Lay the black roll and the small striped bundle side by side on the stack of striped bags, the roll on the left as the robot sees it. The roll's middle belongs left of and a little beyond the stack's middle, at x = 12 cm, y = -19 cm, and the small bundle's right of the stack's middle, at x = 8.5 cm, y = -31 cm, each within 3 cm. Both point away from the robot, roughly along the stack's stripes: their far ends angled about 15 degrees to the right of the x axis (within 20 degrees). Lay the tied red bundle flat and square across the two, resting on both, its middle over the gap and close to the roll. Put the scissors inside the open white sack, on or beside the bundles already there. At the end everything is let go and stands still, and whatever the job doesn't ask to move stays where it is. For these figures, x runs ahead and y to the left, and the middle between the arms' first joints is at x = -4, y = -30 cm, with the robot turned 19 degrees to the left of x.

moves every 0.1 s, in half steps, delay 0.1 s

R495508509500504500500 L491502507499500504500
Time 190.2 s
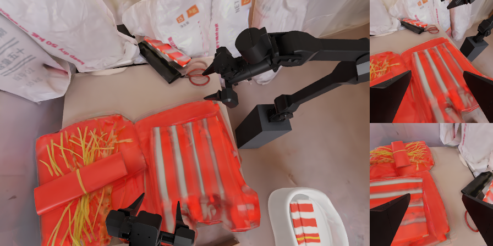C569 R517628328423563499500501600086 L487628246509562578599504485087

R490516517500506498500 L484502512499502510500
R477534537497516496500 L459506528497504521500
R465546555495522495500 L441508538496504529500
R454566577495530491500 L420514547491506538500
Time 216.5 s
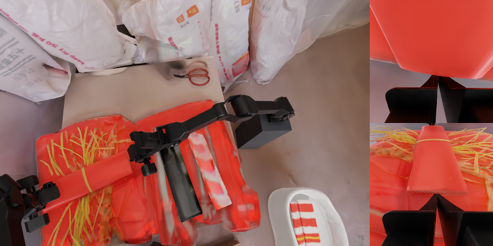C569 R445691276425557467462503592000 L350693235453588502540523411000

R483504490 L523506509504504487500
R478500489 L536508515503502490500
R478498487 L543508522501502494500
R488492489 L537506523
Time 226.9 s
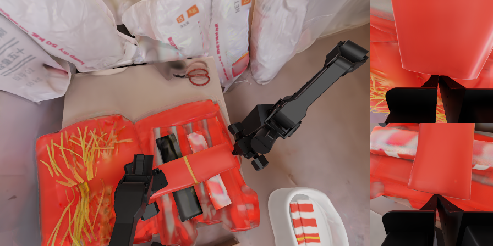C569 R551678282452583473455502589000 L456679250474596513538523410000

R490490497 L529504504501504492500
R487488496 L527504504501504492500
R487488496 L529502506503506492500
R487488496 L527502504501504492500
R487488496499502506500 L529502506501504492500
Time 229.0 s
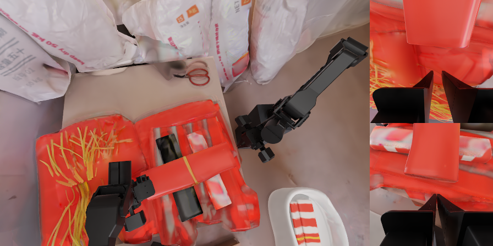C569 R556675291448581474458502591006 L449669243481597515537521410025

R474494608506522485500 L474448443500500500540
R470498623508524483519 L482466460500500500532
R471498625507524481508 L489478475500500500520
R465498628506526481517 L496492488
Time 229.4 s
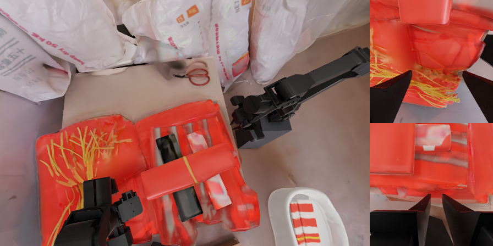C569 R551674312454588485473502596022 L444660234481597515537521410086

R463502626506524481509 L499498496
R458508625506516483507
R456512619504508483500
R449516618504504485500
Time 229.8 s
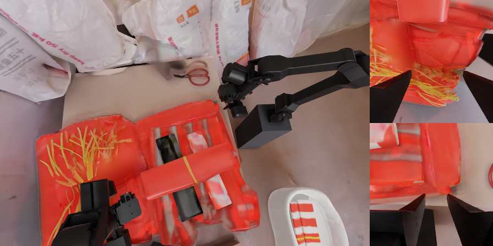C569 R543674337465593494486501599035 L444659233482597515537521410086

R445518616504504487500
R441518617502502488500
R443520617502502486500
R443522615502502486500
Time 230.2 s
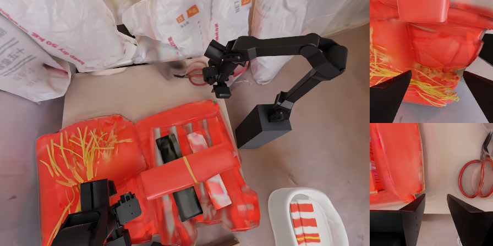C569 R532678361474596497489500599035 L444659233482597515537521410086

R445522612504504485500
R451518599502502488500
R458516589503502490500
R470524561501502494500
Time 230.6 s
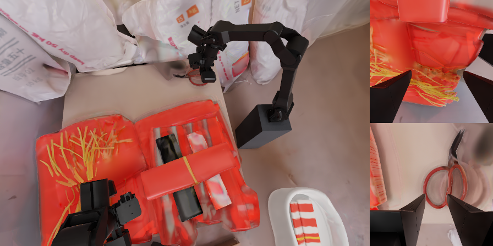C569 R521683382483599499490500600035 L444659233482597515537521410086

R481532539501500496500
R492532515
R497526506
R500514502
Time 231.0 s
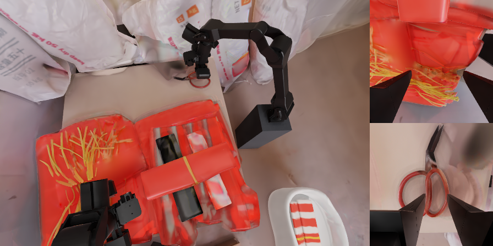C569 R518688388486599499490499600035 L444659233482597515537521410086

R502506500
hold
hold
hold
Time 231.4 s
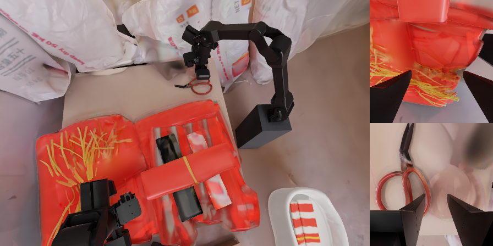C569 R518690388486599499490499600035 L444659233482597515537521410086

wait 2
R501500490
R502500484
R505502463500494500500
R507500449500492500500
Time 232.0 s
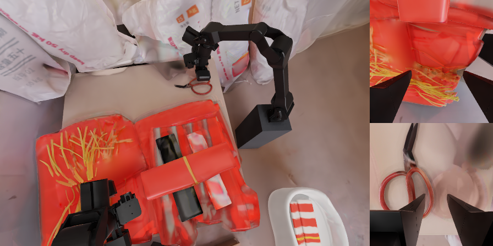C569 R518690386486599499490499599035 L444659233482597515537521410086

R509502444500492500500
R507500451500494500500
R505502465
R503502477500498500500
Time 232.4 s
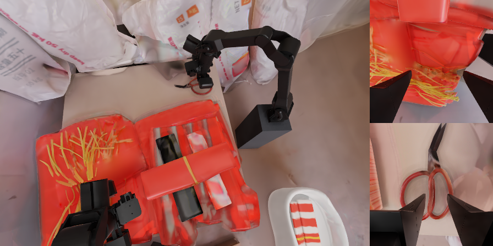C569 R520690376486599498484499599035 L444659233482597515537521410086

R501500492
R501500496
hold
hold
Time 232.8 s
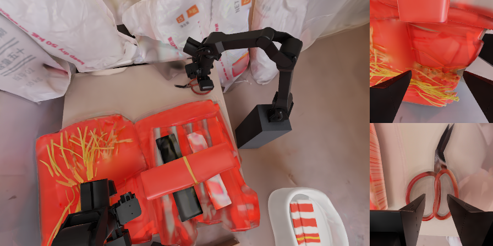C569 R520690374486599498483499599035 L444659233482597515537521410086

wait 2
R500514500500496498500
R500526500500494500500
R498530500
R496530501
R496528499
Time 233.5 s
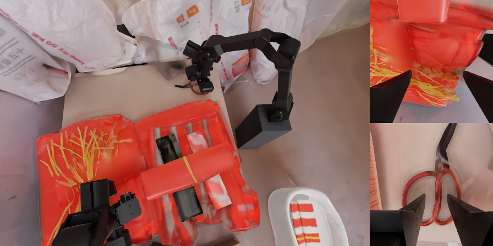C569 R520694374486599498481499598035 L444659233482597515537521410086

R498526498
R498512500500498500465
R500504500500498500465
R498506500500500500478
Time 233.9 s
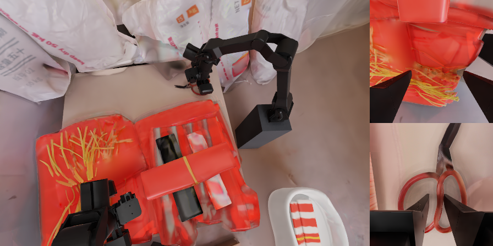C569 R520697373485599497480500598015 L444659233482597515537521410086

R501502504502500500493
R502500502500500498493
R502502502500500498493
hold
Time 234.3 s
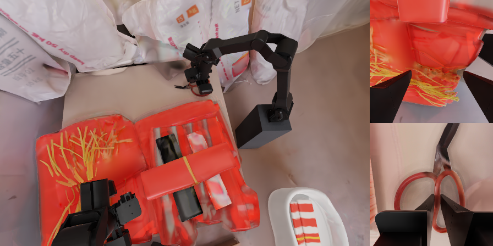C569 R519697373485599497480500598007 L444659233482597515537521410086

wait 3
R504490497
R505480493
R510460483
R513442474
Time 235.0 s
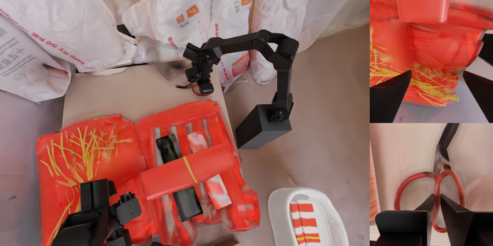C569 R521695373487599498480500598007 L444659233482597515537521410086

R526440442499496504494
R537448418499492506493
R545452399497490508494
R548450393497490508494
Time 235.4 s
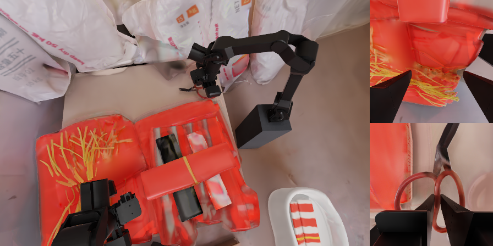C569 R527684361484599497477499597007 L444659233482597515537521410086

R550448390497490508494
R550450390497490506494
R554456392497490506494
R558460393497490508493
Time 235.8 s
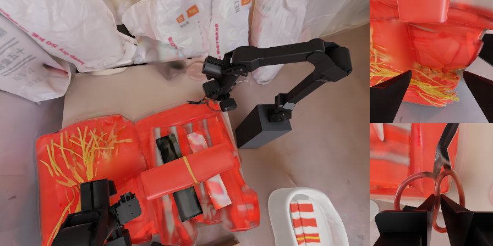C569 R537674339480598494470500595007 L444659233482597515537521410086

R564468394497482506494
R568476394498472502494
R575484395498466500494
R579488398498464502494
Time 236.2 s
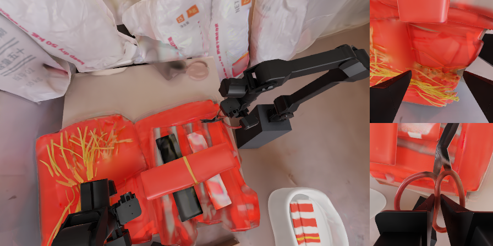C569 R550668318479597489456500590007 L444659233482597515537521410086

R583494400498464500494
R584498402500464500494
R585500400500464500494
R585500400498464500494
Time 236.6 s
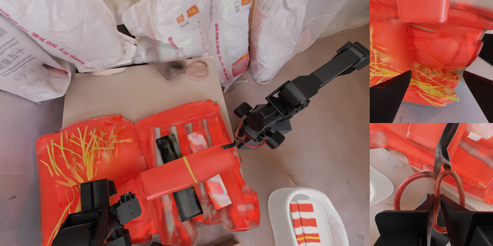C569 R567667298482597484435500576007 L444659233482597515537521410086

R586504402498464500494
R584508404498464500494
R582518406498468500494
R582526408498474500494
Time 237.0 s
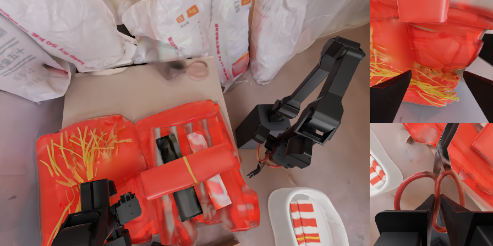C569 R584669280487597480418500557007 L444659233482597515537521410086

R585534410500478500494
R585540410500482500494
R585548414500484498494
R585550414498482498494
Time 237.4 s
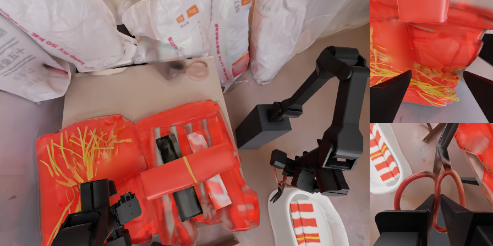C569 R601677263490597479410500544007 L444659233482597515537521410086

R585552416500482500494
R585554416500482500494
R585554416500482498494
R585554416500482498494
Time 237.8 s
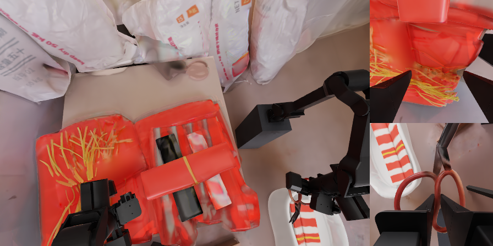C569 R618689247492597479405499532007 L444659233482597515537521410086

R585552416500482498494
R585554416500482498494
R585554416500482498494
R587552415500482498494
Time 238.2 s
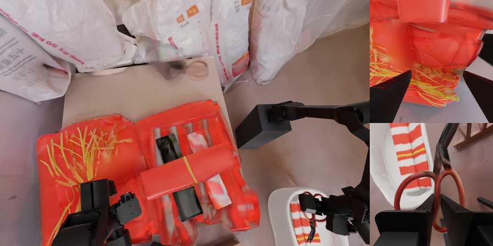C569 R634701231495598479402500521007 L444659233482597515537521410086

R582548420500482498494
R577546425500484500494
R562538439500488500494
R552528451500490498494
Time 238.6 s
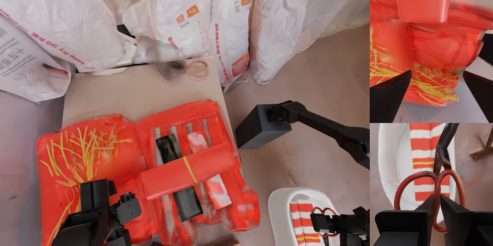C569 R650712216498598480400500509007 L444659233482597515537521410086

R532518467500492498494
R521508477
R513502490
R506496497
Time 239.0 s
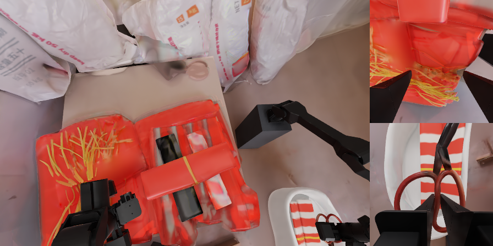C569 R655716210499598480400500505007 L444659233482597515537521410086

R504496499
R502496498
R504494497
R502496498
R502496498
R502496498
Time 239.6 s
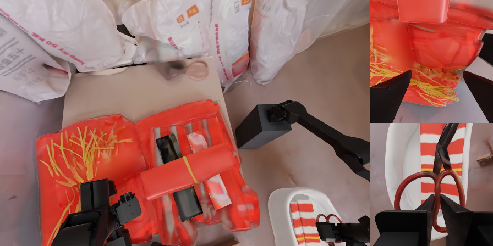C569 R656716210499598480400500505007 L444659233482597515537521410086

hold
hold
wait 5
R500512500
R502524498
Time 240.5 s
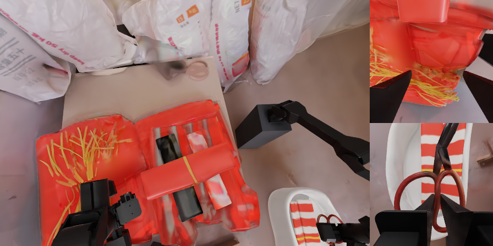C569 R656716210500598480400501505007 L444659233482597515537521410086

R499556494504500499494
R503578490
R502592488504500501494
R502596488
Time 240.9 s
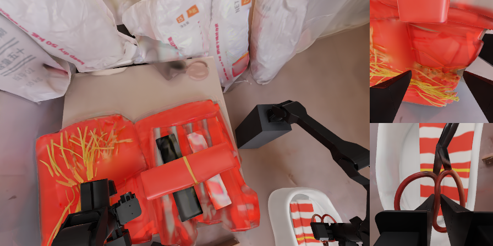C569 R656728209500598481400501505007 L444659233482597515537521410086

R503576490
R503558492502500500494
R503542494
R501538494
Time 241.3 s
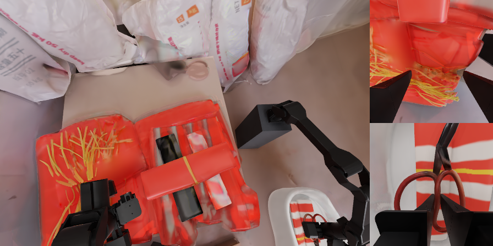C569 R657742207499599483400500505007 L444659233482597515537521410086

R497530494
R499524494
R499512496
R500504500
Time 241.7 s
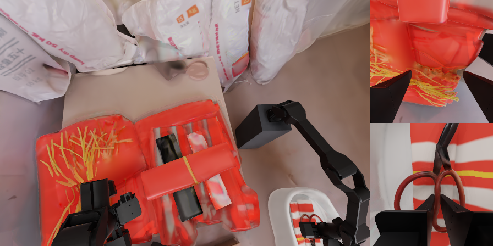C569 R657747206499599483400500505007 L444659233482597515537521410086

hold
hold
hold
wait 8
R500500500500500500526
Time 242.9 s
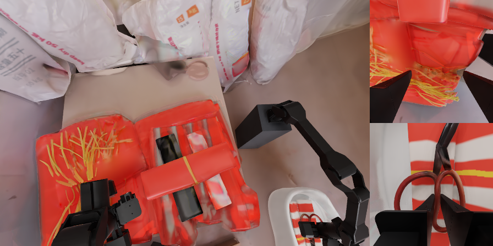C569 R657748206500599483400500505007 L444659233482597515537521410086

R500498498500500500526
R500502500500500500522
hold
hold
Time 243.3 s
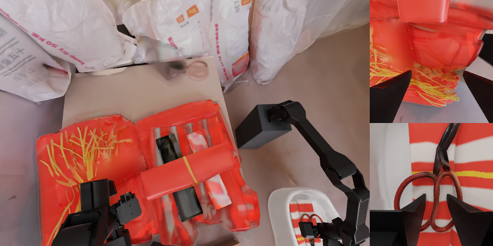C569 R657748206500599483400501505033 L444659233482597515537521410086

hold
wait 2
R501488504
R499474504
R499448508
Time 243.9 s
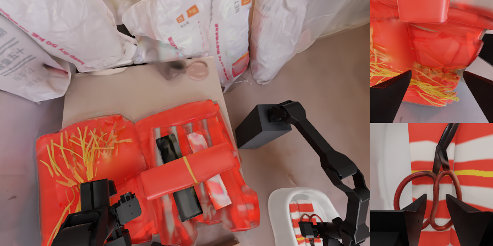C569 R657746206500599483400500505032 L444659233482597515537521410086

R500428514
R498408518500500500532
R499396520500500500532
R498406516500500500536
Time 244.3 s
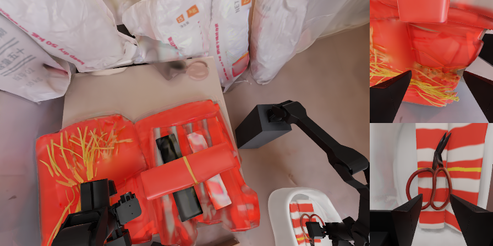C569 R656731209500599483400500505055 L444659233482597515537521410086

R500420514500500500515
R497450510500500500514
R499468508
R501486504
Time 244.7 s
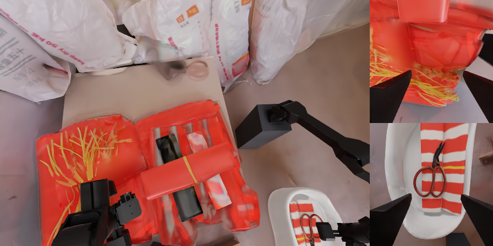C569 R656717211500599483400501504084 L444659233482597515537521410086

R498496502
hold
hold
hold
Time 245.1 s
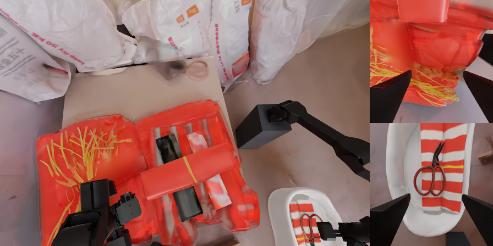C569 R656716212500599483400501504086 L444659233482597515537521410086

hold
hold
hold
hold
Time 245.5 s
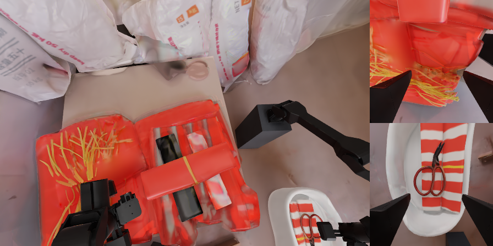C569 R656716212500599483400501504086 L444659233482597515537521410086

hold
hold
hold
hold
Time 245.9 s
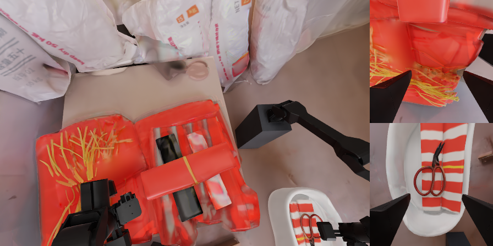C569 R656716212500599483400501504086 L444659233482597515537521410086

hold
hold
hold
hold
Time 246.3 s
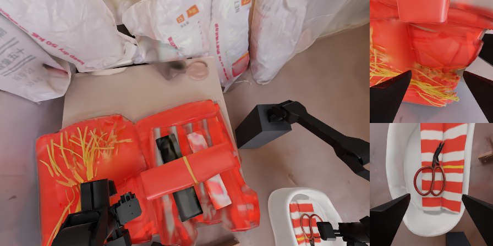C569 R656716212500599483400501504086 L444659233482597515537521410086

done
